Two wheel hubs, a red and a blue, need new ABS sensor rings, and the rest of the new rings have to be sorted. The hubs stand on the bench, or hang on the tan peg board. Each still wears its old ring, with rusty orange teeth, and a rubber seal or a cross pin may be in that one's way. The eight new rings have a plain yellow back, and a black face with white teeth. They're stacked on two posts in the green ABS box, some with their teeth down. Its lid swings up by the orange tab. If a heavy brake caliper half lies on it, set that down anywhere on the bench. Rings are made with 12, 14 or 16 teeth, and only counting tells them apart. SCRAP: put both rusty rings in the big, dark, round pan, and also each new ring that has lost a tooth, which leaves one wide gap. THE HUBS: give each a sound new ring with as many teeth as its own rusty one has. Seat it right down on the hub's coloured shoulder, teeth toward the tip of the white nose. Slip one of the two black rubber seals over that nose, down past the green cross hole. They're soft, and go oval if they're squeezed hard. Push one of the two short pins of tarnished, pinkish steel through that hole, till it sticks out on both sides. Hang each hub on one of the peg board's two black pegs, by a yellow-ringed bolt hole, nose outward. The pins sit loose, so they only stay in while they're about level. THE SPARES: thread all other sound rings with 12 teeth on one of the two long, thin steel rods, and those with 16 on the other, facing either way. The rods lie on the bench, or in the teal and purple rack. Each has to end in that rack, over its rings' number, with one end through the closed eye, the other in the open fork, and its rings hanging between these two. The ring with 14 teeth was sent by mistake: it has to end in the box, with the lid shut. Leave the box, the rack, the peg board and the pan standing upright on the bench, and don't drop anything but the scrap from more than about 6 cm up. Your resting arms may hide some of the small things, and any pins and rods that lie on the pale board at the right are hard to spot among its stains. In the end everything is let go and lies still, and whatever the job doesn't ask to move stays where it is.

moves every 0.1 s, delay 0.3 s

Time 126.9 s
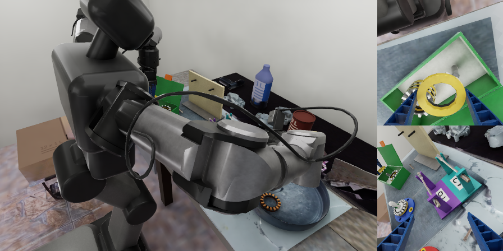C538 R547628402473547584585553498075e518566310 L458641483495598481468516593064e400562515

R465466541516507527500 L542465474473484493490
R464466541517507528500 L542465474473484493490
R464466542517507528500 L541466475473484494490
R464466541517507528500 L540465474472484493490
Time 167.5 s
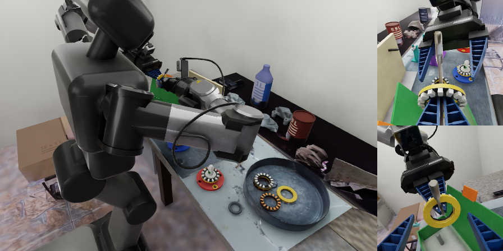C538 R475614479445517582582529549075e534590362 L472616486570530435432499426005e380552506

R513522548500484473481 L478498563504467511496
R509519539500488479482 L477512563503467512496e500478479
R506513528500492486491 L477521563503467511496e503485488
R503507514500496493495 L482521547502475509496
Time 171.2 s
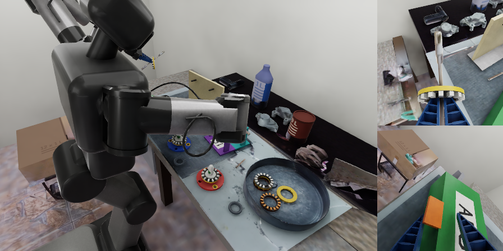C538 R456649472438546564532440573045e531590376 L456618536580558515519499402005e372531487

hold
hold
R507494493 L504498486500509501496
R515488485 L508496473500518501496
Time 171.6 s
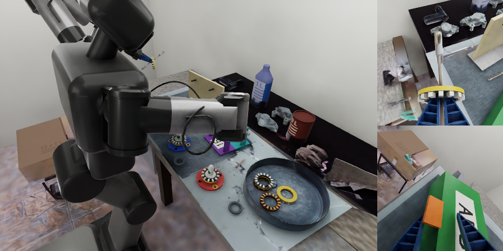C538 R456650472438545564532440573045e532589375 L456618536580558515519499402005e372531487

R525480472 L513493461501526502496
R530474462 L514493455501531503496
R534469454 L516492452501533502496
R535466449 L515493453501532502496
R536465447 L516492452501532502496
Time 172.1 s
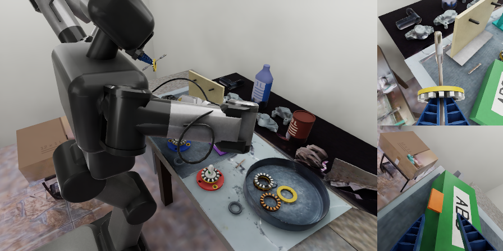C538 R462644464438546564532440574045e533589362 L459616524580560492490500401005e375531489

R536466447 L517492452501532502496
R536466447 L524495452503527503496
R536467447 L530496453504522503496
R529475458 L528497461504514502496
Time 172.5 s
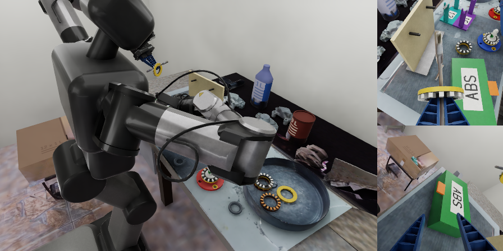C538 R476630443437545564532440574045e532582335 L465613503565563457445500416005e379534496

R523482469 L525499471503508501496
R519484473 L523501475503505502496
R519484473 L526498475504505500496
R526477462 L538497462506508501496
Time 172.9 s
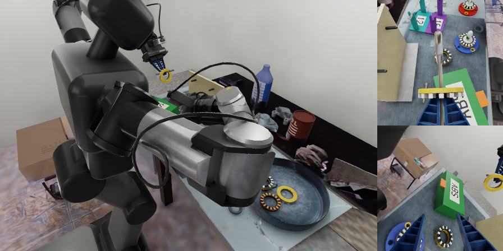C538 R488617424438545564532440573045e522569315 L476613487548569446426499433005e384546505

R533470451 L545501454508508504496
R530476459 L550501448508509503496
R522484471 L549501450508508504496
R510493486 L548503451509508505496
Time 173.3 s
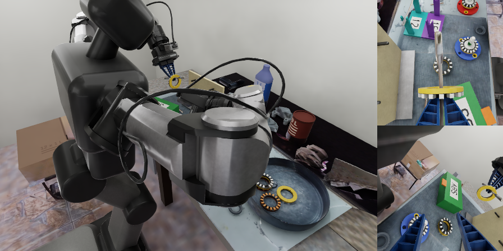C538 R497608409437544564532440573045e514557308 L488614475541575448422499437005e397570515

R504498496 L548503451509508505496
L547504452508507505496
L547504453508507505496
L538517462509505506496
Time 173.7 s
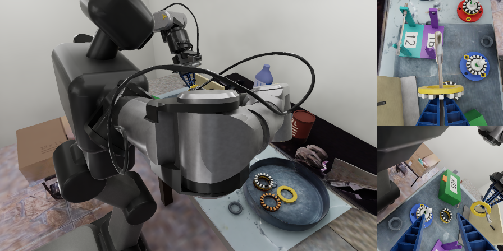C538 R504602400438545564533440573045e508549306 L509616455530583454416501446005e432574512

L529529471510504506496
L514533486509502505496
L504529495507501504496e511495485
L501517501503500502496e503493495
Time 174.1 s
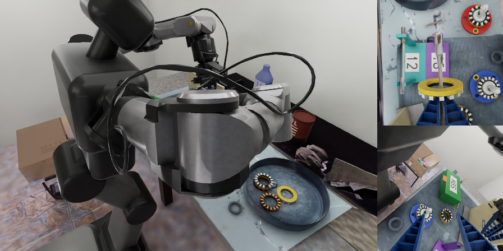C538 R504602399438545564533440573045e507548306 L526621438520590462412500453005e458570496

L500506501
L500500502
hold
hold
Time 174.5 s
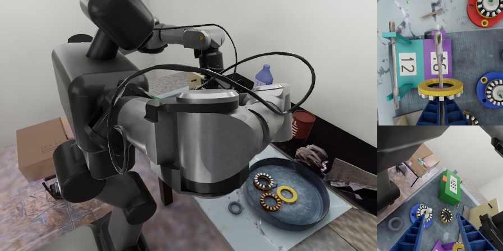C538 R504602399438545564533440573045e507548306 L529630435516594469411500455005e464569489

hold
L499509500
L499518499
L499525500
L499527499e500506500
L498523499e500502500
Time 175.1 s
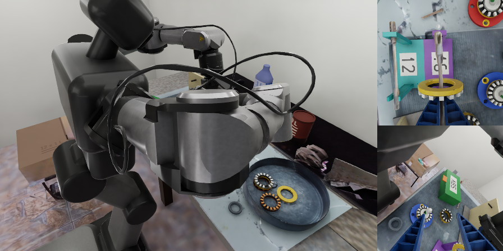C538 R504602399438545564533440573045e507548306 L529632435516594469411500455005e464570489

L498517501
L500510501
L500508500
L500504499
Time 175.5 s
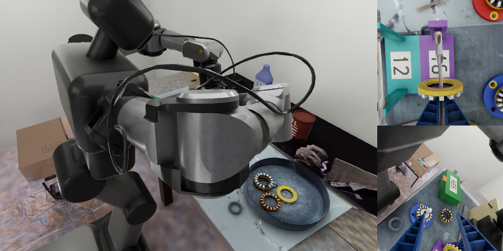C538 R504602399438545564533440573045e507548306 L529642435516594469411500454005e464572490

L500502500
hold
hold
L501502499
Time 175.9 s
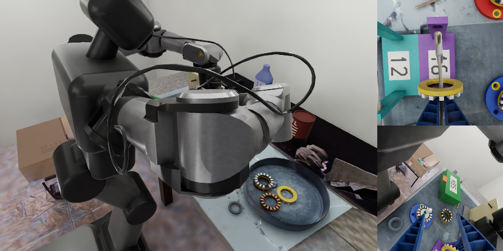C538 R504602399438545564533440573045e507548306 L528644435516594469411500455005e464573490

L501503498
L501502497
L502501497
L502500496
L502500496
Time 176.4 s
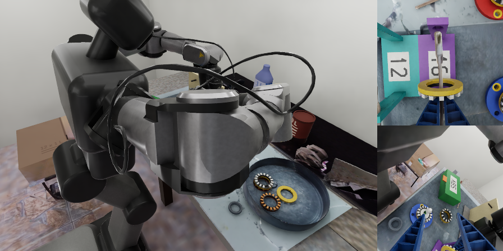C538 R504602399438545564533440573045e507548306 L529645434516594469411500455005e464574489

L502500497
L502500498
L501499499e501494498
Le501494498
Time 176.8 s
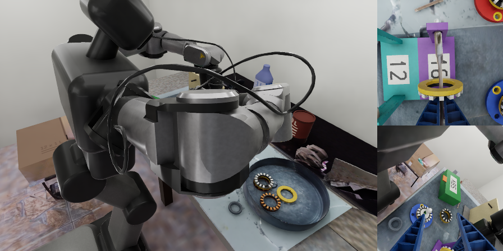C538 R504602399438545564533440573045e507548306 L529645433515594469411500455005e465574488

hold
hold
hold
L503500495
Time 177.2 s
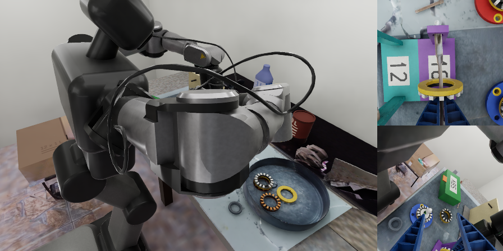C538 R504602399438545564533440573045e507548306 L530645432516594469411500454005e466573487

L505500490
L506499487
L506499488
L504500493
L501500497
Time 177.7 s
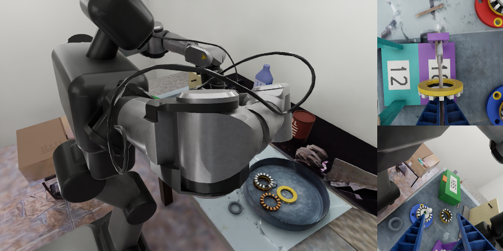C538 R504602399438545564533440573045e507548306 L531645430516594469411500455005e467573486

hold
hold
hold
L500500500500500500516
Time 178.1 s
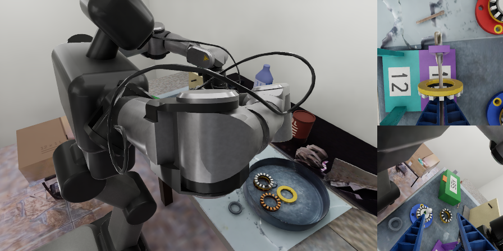C538 R504602399438545564533440573045e507548306 L532645428516594469411500455005e468573483

L500500500500500500516
L500500500500500500512
hold
hold
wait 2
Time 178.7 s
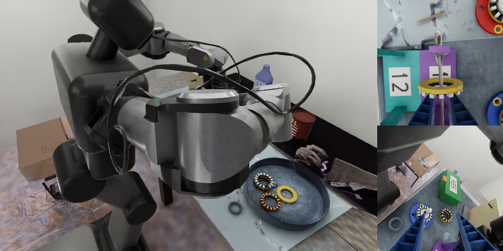C538 R504602399438545564533440573045e507548306 L533645428516594469411500455020e468572483

L498490502
L497480505
L503475509502500496500
L507476511504500493500
L525486518504500491500
L543495525504500491500
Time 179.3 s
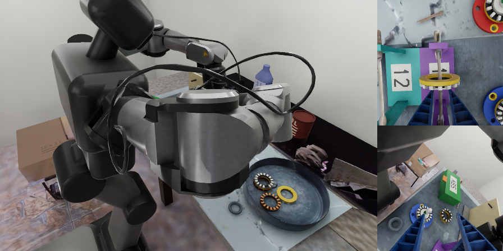C538 R504602399438545564533440573045e507548306 L532640429516594470411501454020e468570484

L537500523504499493500
L525501515503499495500
L512500507
L504500502
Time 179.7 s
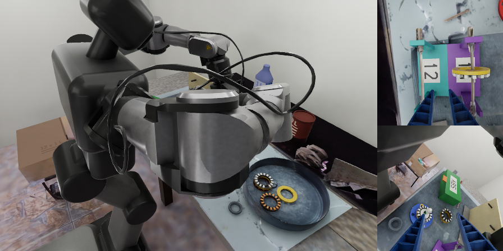C538 R504602399438545564533440573045e507548306 L543635437527593475412514455020e468568483

hold
hold
hold
L504509497
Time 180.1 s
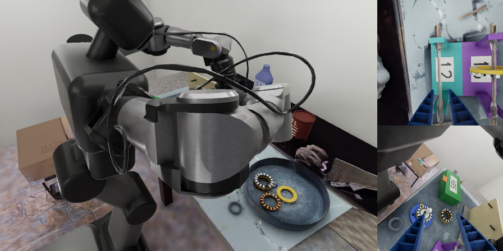C538 R504602399438545564533440573045e507548306 L548636440530593477412517455020e469569481

L508517494
L508522493
L508522493
L505515496
L502509498
L501503500500500500489
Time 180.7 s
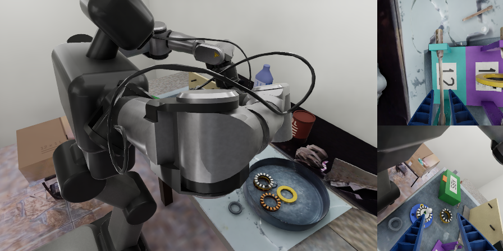C538 R504602399438545564533440573045e507548306 L551642438530592477412518455020e471572478

L500502500500500501489
L500501501500500500494
hold
hold
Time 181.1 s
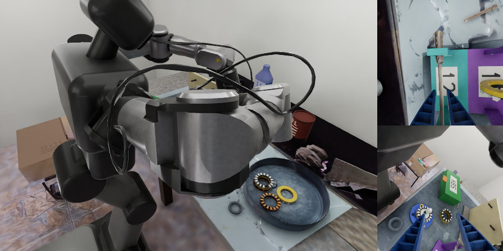C538 R504602399438545564533440573045e507548306 L552645437530593477412518455012e472574476

hold
hold
L500500500500500500492
L500500500500500500492
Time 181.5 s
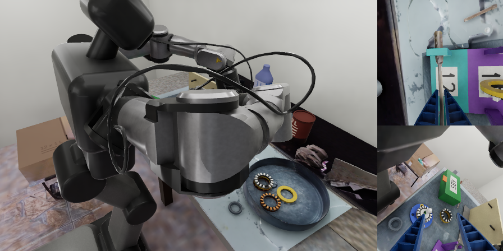C538 R504602399438545564533440573045e507548306 L552645437530593477412518456008e472574476

hold
hold
hold
hold
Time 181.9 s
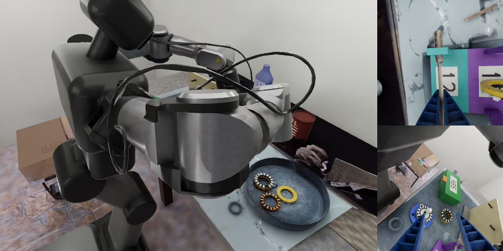C538 R504602399438545564533440573045e507548306 L552645437530593477412518455005e472574476

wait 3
L499500503
L497499507
L495499511
L494499513
L493500513
L493500512
L495500509
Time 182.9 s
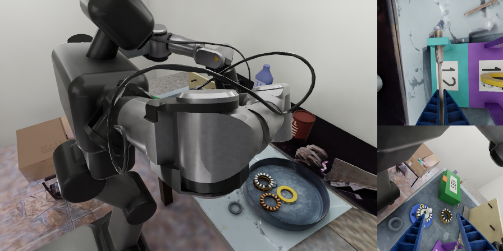C538 R504602399438545564533440573045e507548306 L550645440530593477412518455005e471574479

L497499507
L498488504
L499477502
L500464501
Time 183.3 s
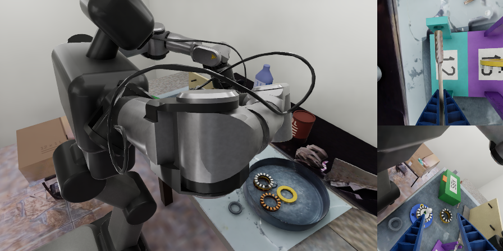C538 R504602399438545564533440573045e507548306 L548645445530593477412517455005e468573483

L501457500
L502464500
L501473500
R500513515495501499507 L484480507494499498496
